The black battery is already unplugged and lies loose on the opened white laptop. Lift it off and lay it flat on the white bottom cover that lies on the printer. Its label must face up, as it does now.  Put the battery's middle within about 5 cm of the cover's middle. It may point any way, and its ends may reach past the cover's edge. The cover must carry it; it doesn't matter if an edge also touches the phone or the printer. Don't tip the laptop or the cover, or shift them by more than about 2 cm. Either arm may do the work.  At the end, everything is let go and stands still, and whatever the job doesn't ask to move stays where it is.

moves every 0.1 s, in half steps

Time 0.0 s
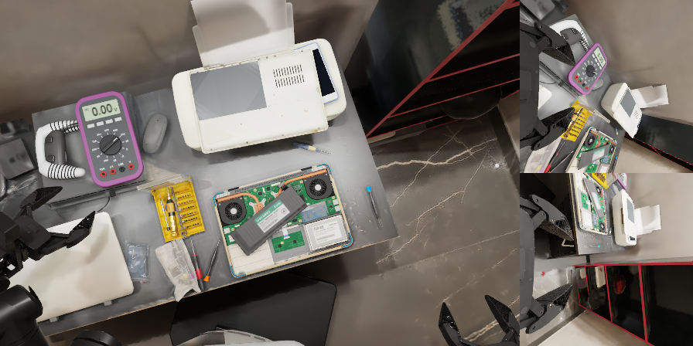C581 R606740219484557581599505516093e548720122 L392740273546559566582501443092e401720158

L505500504e499500502
L515500516503502499500e498502506
L533500532505504498500e495506513
L552500548508504495500e495508519
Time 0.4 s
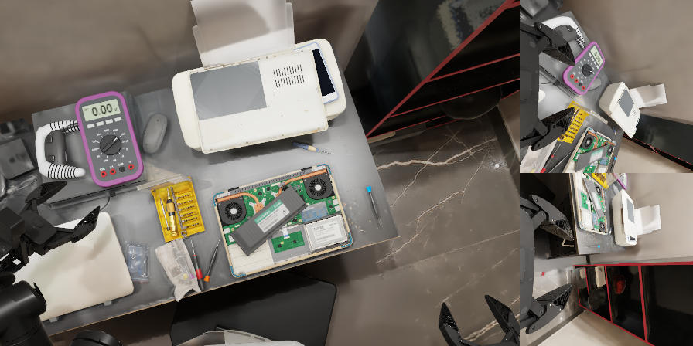C581 R606740219484557581599505516093e548720122 L396740278547557568582502442092e401720160

L570500559509506493500e493510525
L589500564508508490500e490510533
L607500568508508490500e488512536
L622500568508510490500e490512539
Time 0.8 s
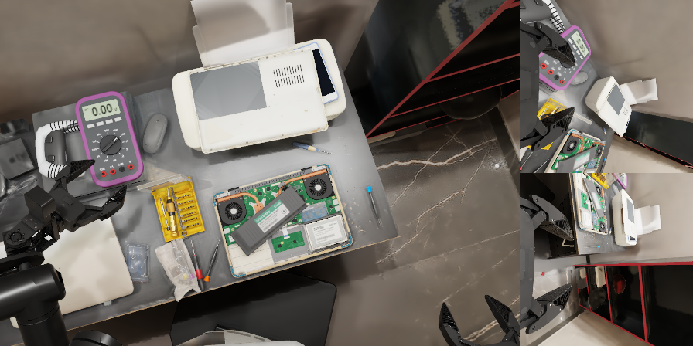C581 R606740219484557581599505516093e548720122 L413740291552550569580501440092e399722166

L637498563508510490500e490512543
L647502552506510489500e490510543
L657506538504512491500e489510545
L660510522501512492500e489508547
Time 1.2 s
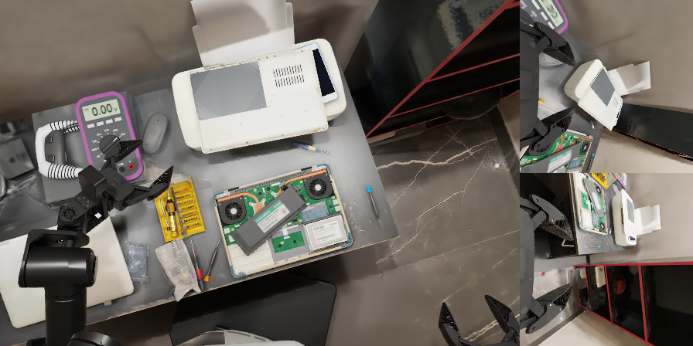C581 R606740219484557581599505516093e548720122 L441741301558544569577498436092e397724175

L662514506498512493500e489506547
L661522488495512496500e489504547
L654530471494514500500e489502547
L646536453492514503500e489500545
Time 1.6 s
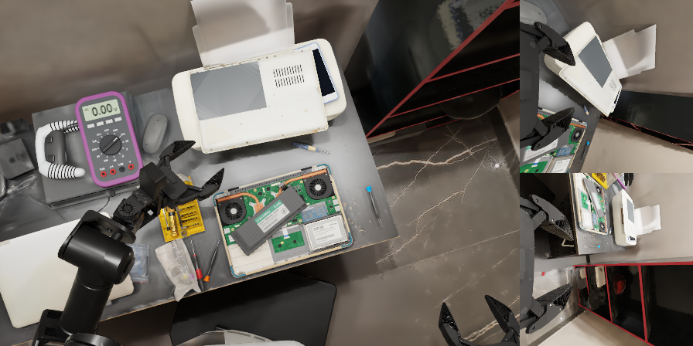C581 R606740219484557581599505516093e548720122 L471746299563545564573495432092e395725184

L630544438491512507500e490500543
L616550424489512511500e490498539
L598554415491512514500e488496536
L579554410492514514500e487494534
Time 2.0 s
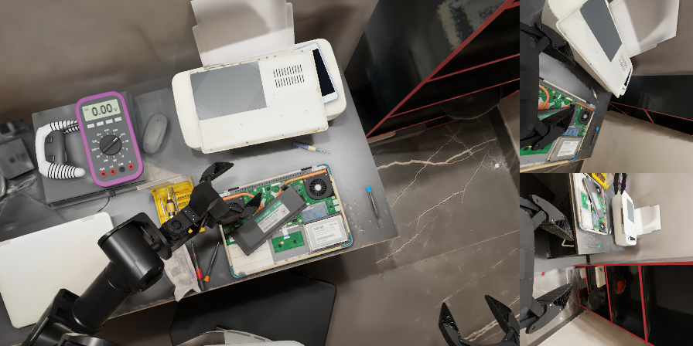C581 R606740219484557581599505516093e548720122 L491757285562554557569496428092e393725192

L561556408492512516500e487492529
L545554410491510518500e489494528
L533548414494510517500e491494524
L518542424496510516500e490492520
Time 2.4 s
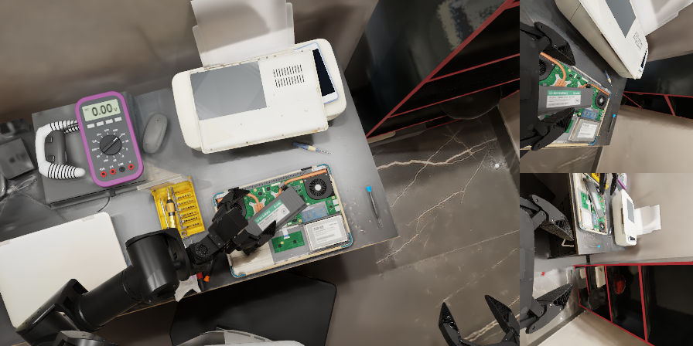C581 R606740219484557581599505516093e548720122 L499767269558564550565500424092e391723197

L509538431496508516500e492494516
L504530444497506514500e494494515
L503520458499506508500e494496511
L500512477500504504500e496496505
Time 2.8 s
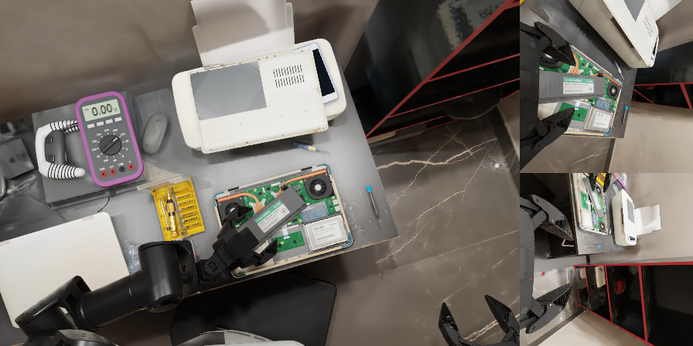C581 R606740219484557581599505516093e548720122 L499773259555569547562504422092e389722199

L499504491e499498504
hold
hold
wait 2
L505506504499500502490
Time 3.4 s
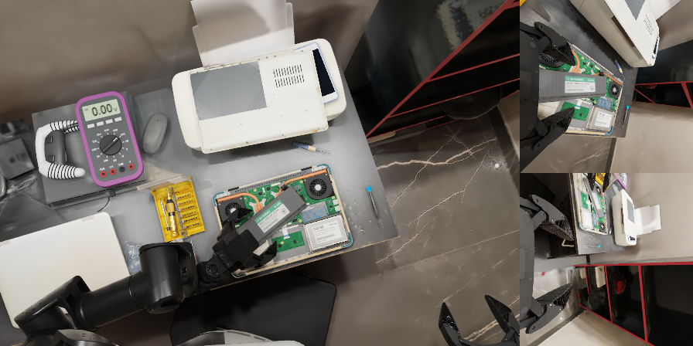C581 R606740219484557581599505516093e548720122 L499774258554569547562505422092e389722199

L507512509497500501490
L509516510497498501492
L507516509
L508514507
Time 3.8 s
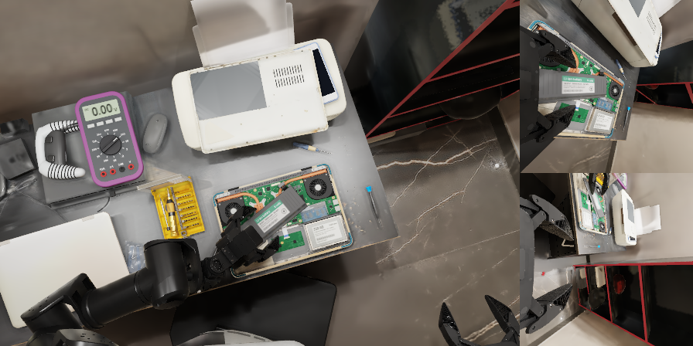C581 R606740219484557581599505516093e548720122 L500776260554570547563504422083e392724200

L506512507
L505508504
L504510501
L506510502
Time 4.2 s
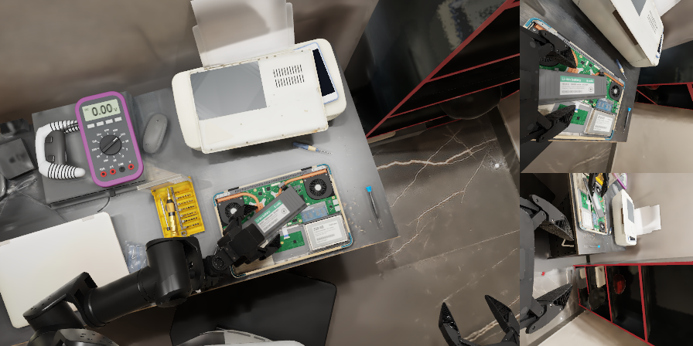C581 R606740219484557581599505516093e548720122 L501778261553570547563504422083e392724201

L504512501
L504510501
L504510501
L504510501
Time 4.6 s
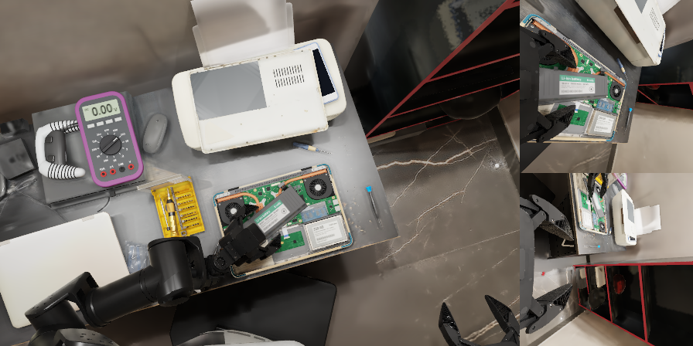C581 R606740219484557581599505516093e548720122 L502780262553570547563504422083e393724201

L504508501
L504508501
L504508501
L504510501
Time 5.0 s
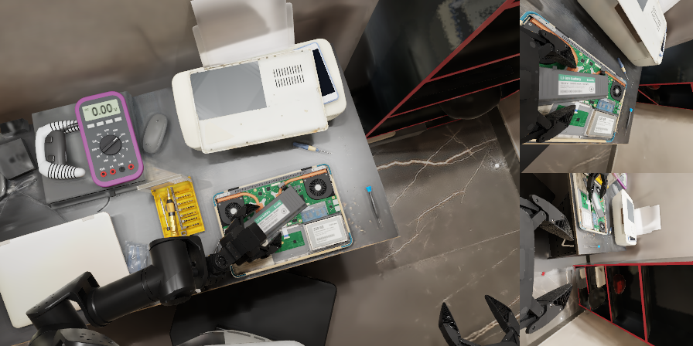C581 R606740219484557581599505516093e548720122 L502781262553570547563504422083e393724201

L504510501
L504510501
L504508501
L504508500
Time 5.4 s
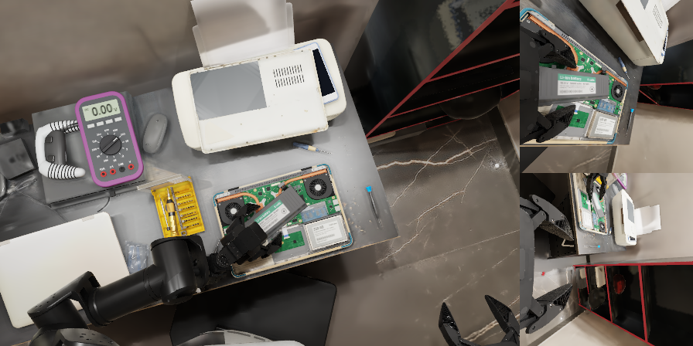C581 R606740219484557581599505516093e548720122 L503783262553570547563504422083e394725201

L503504499
hold
hold
hold
L500502500499500502473
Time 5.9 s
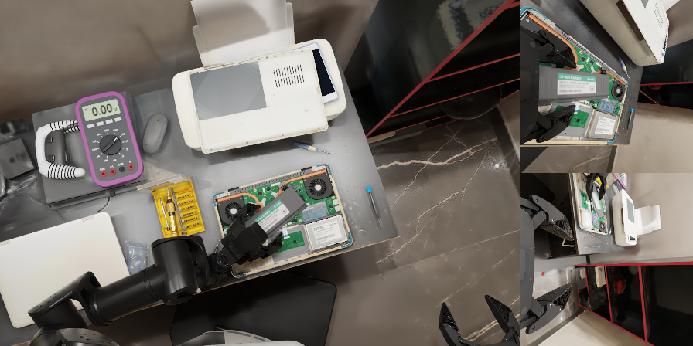C581 R606740219484557581599505516093e548720122 L503783262553570547562504422081e394725201

L500502500499500502473
L501500503500500500478
L502500501500500500484
L502500501500500500484
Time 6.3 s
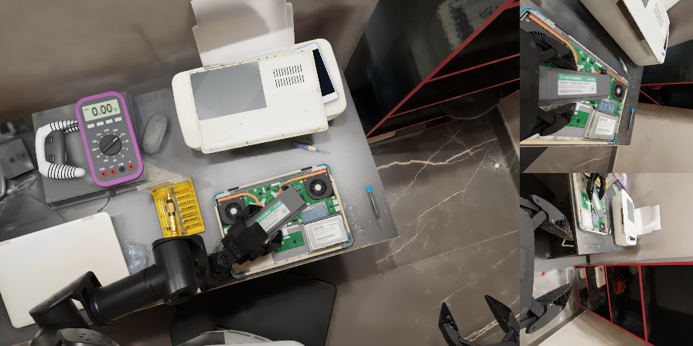C581 R606740219484557581599505516093e548720122 L503783262553571547563505422074e394725201

L500500500500500500484
L500488500
L500476500
L502464501
L505458504
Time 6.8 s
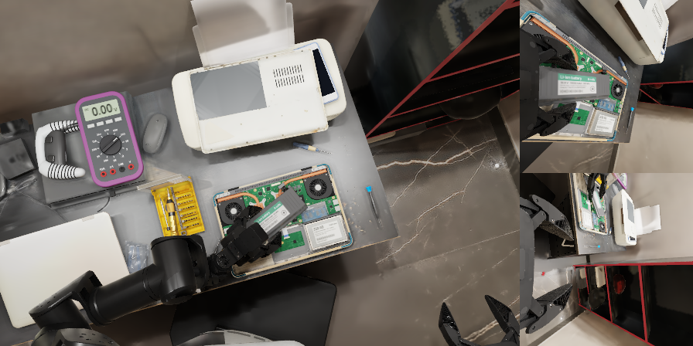C581 R606740219484557581599505516093e548720122 L502780261553572546562504422074e394725202

L503460508
L503460510
L503460508
L503468508
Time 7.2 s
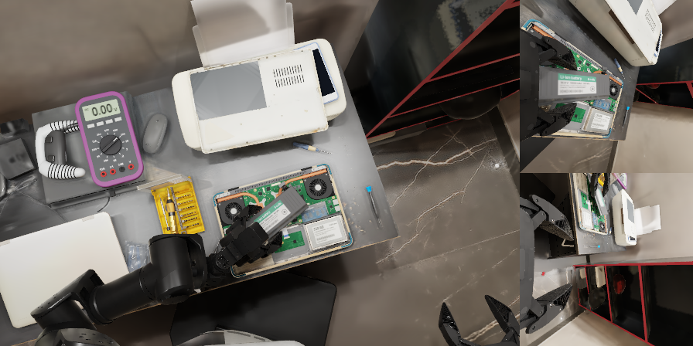C581 R606740219484557581599505516093e548720122 L503774261553572546562504422074e396726202

L502468507
L500466506
L503460510
L503460510
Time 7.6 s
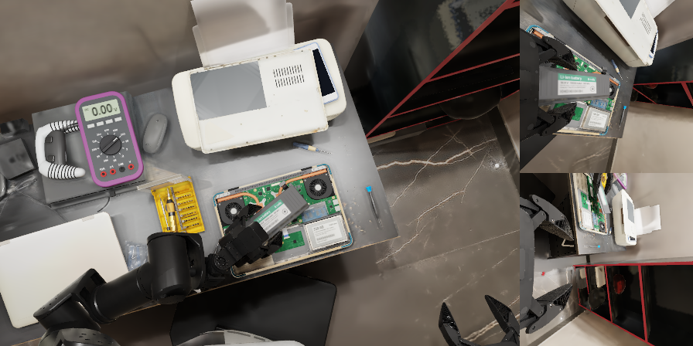C581 R606740219484557581599505516093e548720122 L503769261553572546562504422074e397727202

L502460507
L502460507
L502460507
L503468510e502498518
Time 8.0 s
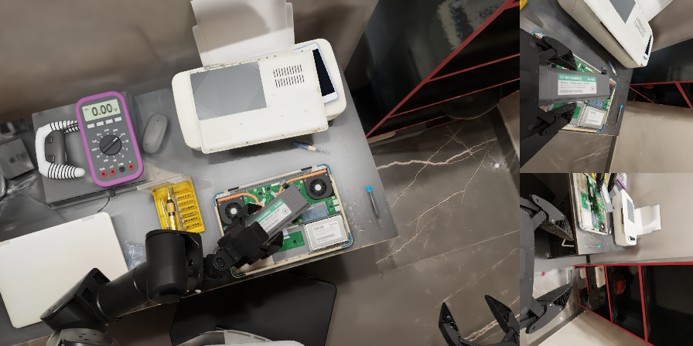C581 R606740219484557581599505516093e548720122 L503763261553571546562504422074e401728202

L501468509e500496523
L497470507
L500466506
L503460508
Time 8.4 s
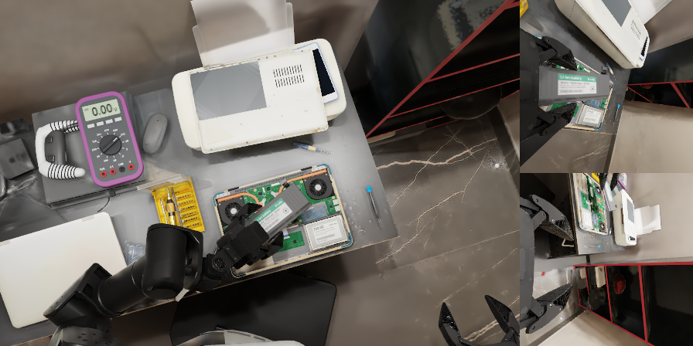C581 R606740219484557581599505516093e548720122 L503758261553572546562504422074e402728205

L501460509e503496531
L501460509e496490539
L496466511
L498476506
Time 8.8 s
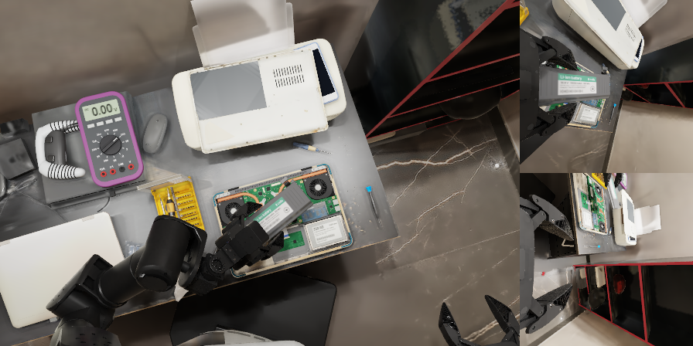C581 R606740219484557581599505516093e548720122 L503752261553571546562504422074e404728210

L501486509e491492518
L500494506e485490518
L497500503
hold
